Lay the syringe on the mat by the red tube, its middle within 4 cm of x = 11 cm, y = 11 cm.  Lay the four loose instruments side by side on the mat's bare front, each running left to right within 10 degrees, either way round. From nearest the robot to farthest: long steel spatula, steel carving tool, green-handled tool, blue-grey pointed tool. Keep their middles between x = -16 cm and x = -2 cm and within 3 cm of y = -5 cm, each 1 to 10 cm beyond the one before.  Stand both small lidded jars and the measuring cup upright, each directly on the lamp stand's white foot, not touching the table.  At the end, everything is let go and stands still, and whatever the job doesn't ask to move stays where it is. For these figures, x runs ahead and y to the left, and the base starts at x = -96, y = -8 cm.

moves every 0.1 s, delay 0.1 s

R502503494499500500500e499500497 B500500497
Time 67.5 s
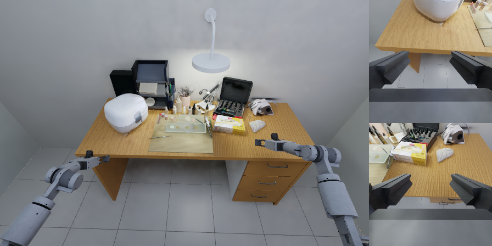C543 R607688413499566575600501500074e613644271 L380704399501568573600498501076e378646259 E500543

R506511477495499500500e494502487 L498501498
R513521454491499499500e489504475 L498501498
R520530432487499499500e485504463 L499501499
R526533414484497499500e482503457
R531534396482497500500e480500451 L499501498
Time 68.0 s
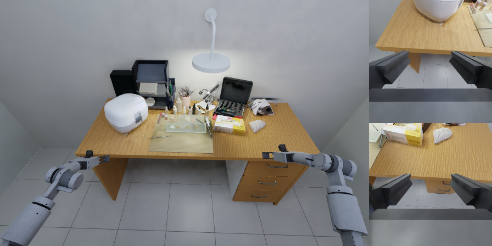C543 R617698386499579561600498504074e608645258 L380704399501568573600498501076e378646259 E500543

R532531385481498500500e479497448
R529524383482497500500e480494451
R525517385483497500500e480492454
R519511397485498500500e483491461
R512505419488498500500e487492471
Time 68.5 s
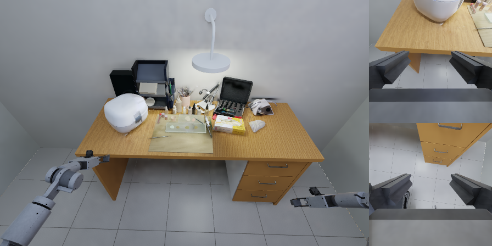C543 R633709327498594534599498511074e599643236 L380704400501568573600498501076e378646259 E500543

R505502452493499501500e493495483
R500501482e497498494
R498501497
R498500500
R498500501
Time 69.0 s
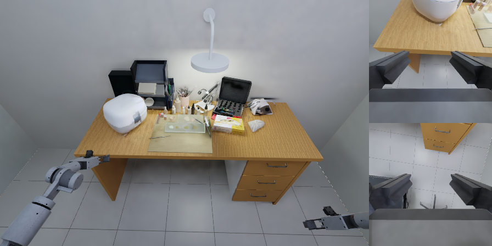C543 R635710314497596527599500512074e596641231 L380704399501568573600498501076e378646259 E500543

R498501501
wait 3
B505500506
B510499512
B515499516
B518499520
B520498521
B520498522
B520498522
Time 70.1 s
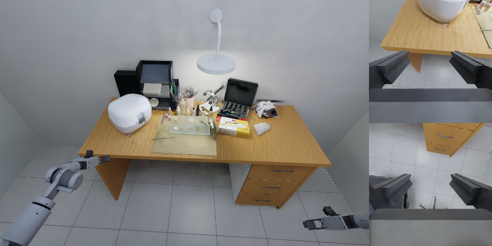C543 R632712311497596527599500512074e594644226 L377707394500568573600498502076e375648254 E500543

B520498522
B520497522
B520497522
B520497522
B520497522
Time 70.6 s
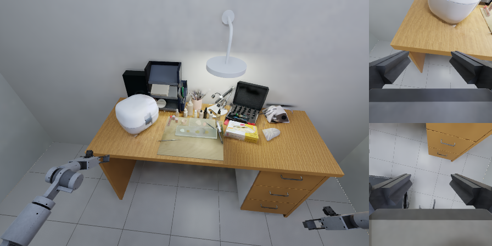C543 R635708317497596527599500512074e597640232 L381703400500568573600498502076e379644260 E500543

B520497522
B520498522
B520498522
B520498522
B520498522
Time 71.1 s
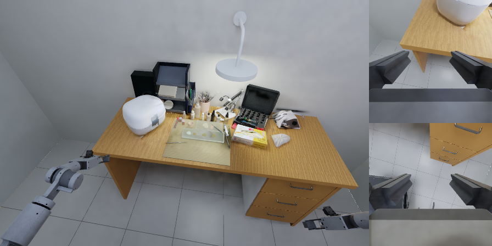C542 R633706322497596527599500513074e596637237 L378700403500568573600498502076e377642263 E500543

B520498522
B520498522
B520499522
B520499522
B520500522
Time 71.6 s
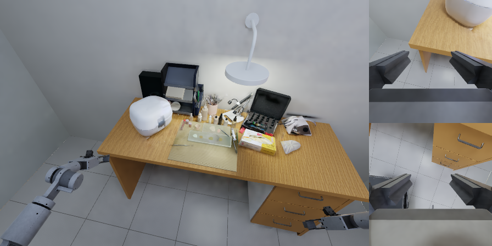C542 R633706319497596527599500514074e596637234 L378700399500568573600498503076e377642259 E500543

B520500522
B520500522
B520500522
B520499522
B520499522
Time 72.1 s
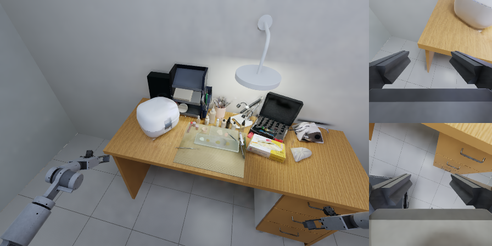C543 R637709315497596527599500514074e600640230 L382703396500568573600498503076e382645255 E500543

B520499522
B520500522
B520500522
B520500522
B520500522
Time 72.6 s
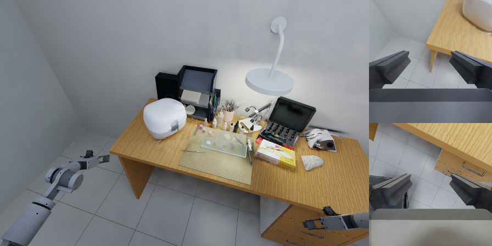C543 R635708319497596527599500513074e598639234 L380703401500568573600498502076e379644260 E500543

B521500522
B521500522
B521500522
B521499522
B520499522
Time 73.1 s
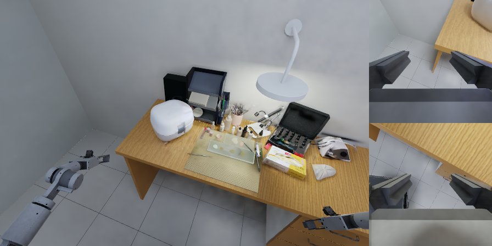C543 R634708320497596527599500513074e596639235 L379702403500568573600498502076e377644262 E500543

B520499522
B520500522
B520500522
B520500522
B521499522
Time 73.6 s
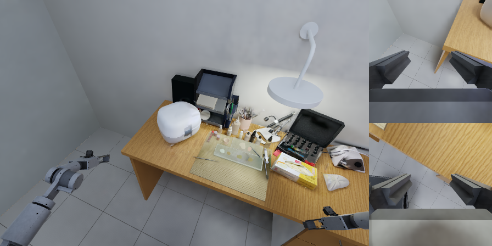C543 R635708319497596527599500513074e598639234 L379702400500568573600498503076e379644260 E500543

B521499522
B521499522
B521499522
B520500522
B520500522
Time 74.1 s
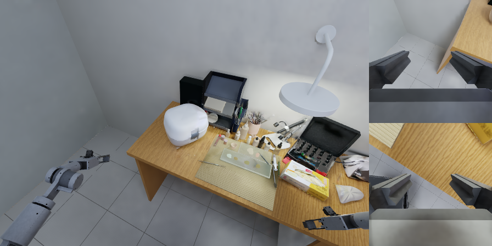C543 R630709312497596527599500512074e591640228 L375703398501568573600498501076e373645257 E500543

B520500522
B520499522
B521499522
B521499522
B521499522
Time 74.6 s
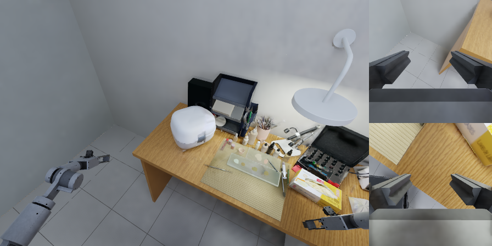C543 R636703315497596527599500513074e598634230 L381697398500568573600498502076e380639257 E500543

B521500522
B520500522
B520500522
B520499522
B520499522
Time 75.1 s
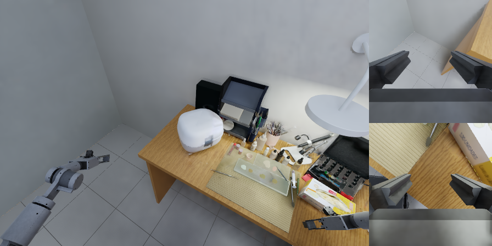C542 R637706320497596527599500513074e599637235 L382700403500568573600498502076e381642263 E500543

B521499522
B521499522
B521499522
B521499522
B520499522
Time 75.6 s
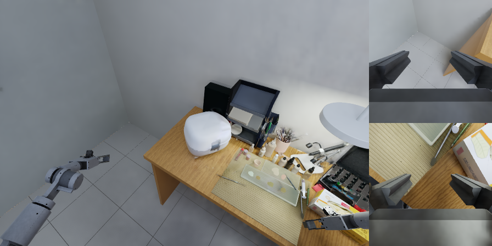C543 R635708317497596527599500513074e597639232 L379702398500568573600498503076e379644258 E500543

B520499522
B520499522
B520499522
B521499522
B521499522
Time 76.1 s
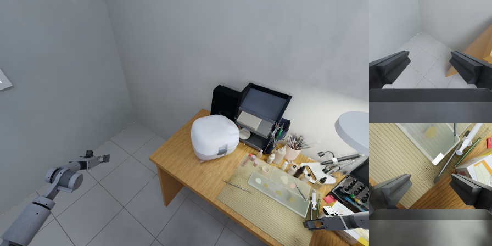C543 R635708316497596527599500513074e598639231 L380702399500568573600498502076e379644259 E500543

B516500516
B511500510
B506500506
hold
hold
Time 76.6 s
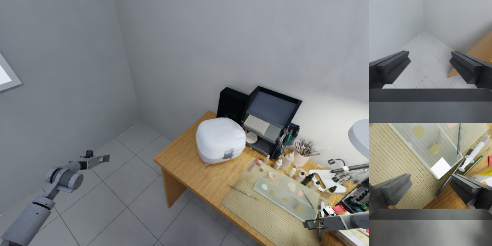C543 R638707317497596527599500512074e600639232 L383702400500568573600498502076e381643260 E498544

hold
hold
hold
E298545
E298545
E341519
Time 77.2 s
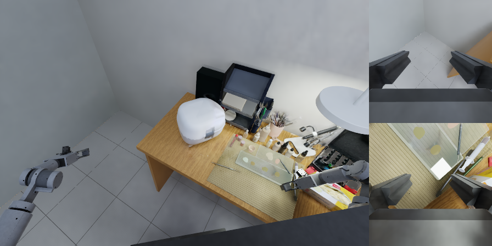C548 R625705330493596526596500527074e600636241 L361699375490568573599498516076e380641236 E485549

E411502
E474500
hold
hold
R497503513498500498460
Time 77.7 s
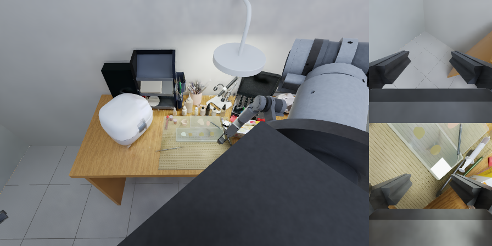C552 R553706384480596519569500573074e577638299 L304701286454568557576498565076e392642177 E460552

R494506527497500496460
R491508544496500495460e499510561
R490510551495500494478e495507573
R492508552495500493500
R491507545495500494500
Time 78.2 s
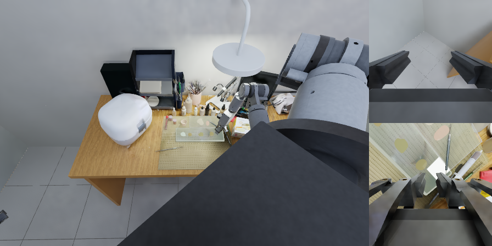C552 R549712403490599510568500573022e574641321 L304701286454568557576498565076e392642176 E460552

R494504534498500497500
R496501522499501499500
R498501514
R497502509
R500501506
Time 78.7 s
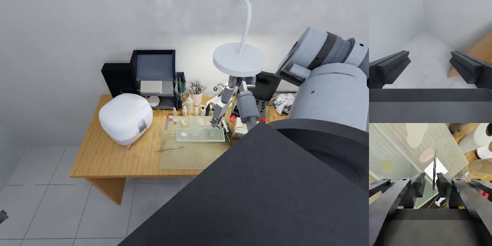C552 R547714414493600506568500573022e570640336 L304701286454568557576498565076e392642176 E460552

hold
hold
hold
R503500497500502500500
R507501495500504500500
R507501495
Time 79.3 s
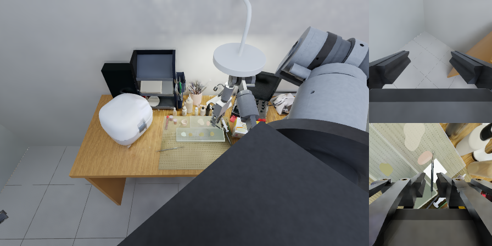C552 R548713415493599507570500571022e570640337 L304701286454568557576498565076e392642176 E460552

R505501495
R503500497
hold
hold
hold
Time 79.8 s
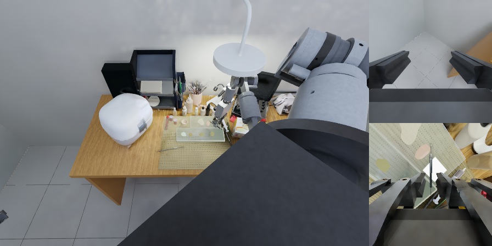C552 R550714413493599507571500571022e571641335 L304701286454568557576498565076e392642176 E460552

R501501499
R502502499
R502503498
R502503498
R501503498
R501503498
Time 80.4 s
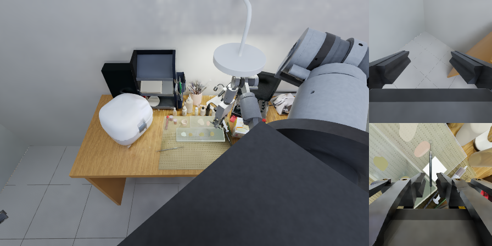C552 R551715413493599507571500570022e571641334 L304701286454568557576498565076e392642176 E460552

R501503498
R501503498
R500503499
R500503500
R500503500
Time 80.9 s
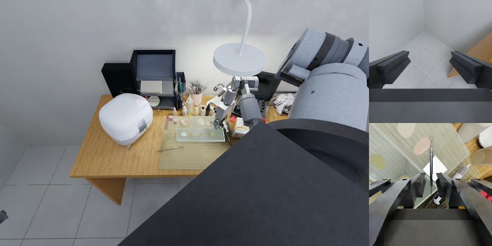C552 R551717412493599507571500570022e572641333 L304701286454568557576498565076e392642176 E460552

R500503500
R500502500
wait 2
R500499500
R500498500
hold
R500499500500500500477
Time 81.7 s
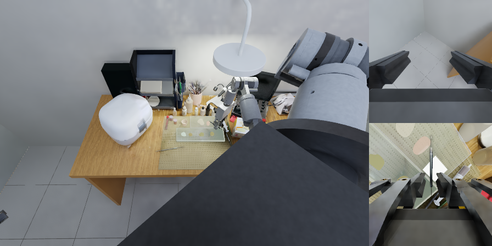C552 R551717412493599508571500570023e572641333 L304701286454568557576498565076e392642176 E460552

R500500500500500500477
R500500500500500500485
R500499500500500500496
R501499500500500500496
R500500500500500500496
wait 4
R500489501
R499478502
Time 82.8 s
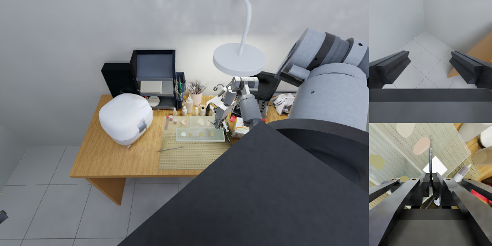C552 R551716412493599507571500570005e571641332 L304701286454568557576498565076e392642176 E460552

R489485490500494500495
R479495478500487500495
R468500467500480500495
R461501462500476500495
R458501461500475500495
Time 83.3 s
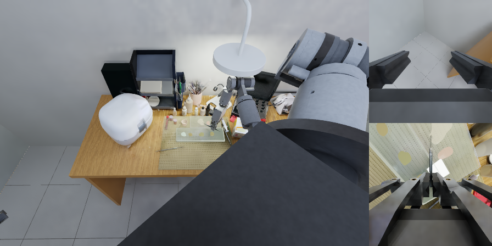C552 R539711401492599506550499587005e571641328 L304701286454568557576498565076e392642176 E460552

R458501461500475500495
R457501461500475500495
R457500462500475500495
R468502471499481500495
R475504478499485500495
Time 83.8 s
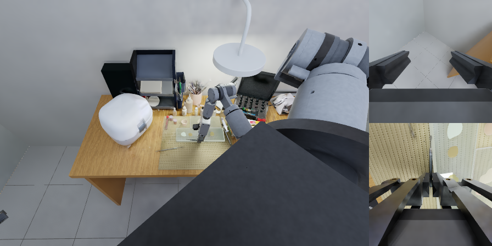C552 R517712381490599501507500600005e568642321 L304701286454568557576498565076e392642176 E460552

R488510488500492500495
R498515495
R502513498
R501508499
R500503500
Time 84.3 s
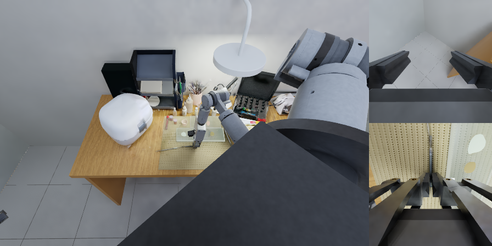C552 R514718378490600500500500600005e568642319 L304701286454568557576498565076e392642176 E460552

hold
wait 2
R500500500500500500514
R500499500500500500511
R499488502500500500510
R499478504
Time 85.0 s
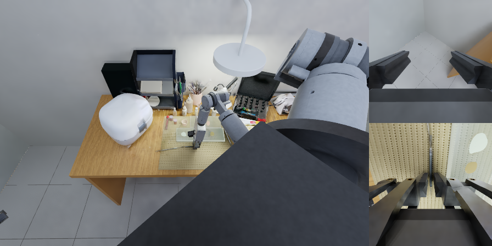C552 R515716378490600500499500600013e566642320 L304701286454568557576498565076e392642176 E460552

R484483500500498500500
R469492495500496500500
R453495496500495500500
R442496497500493500500
R439496498500492501500e463493519
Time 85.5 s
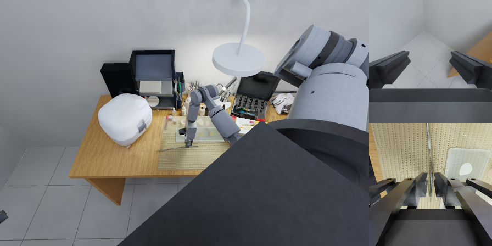C552 R497711377491600499491500600013e556641325 L304701286454568557576498565076e392642176 E460552

R442496497500493501500e465491518
R461501498501496500500
R477505500501498500500
R492509498
R499510499
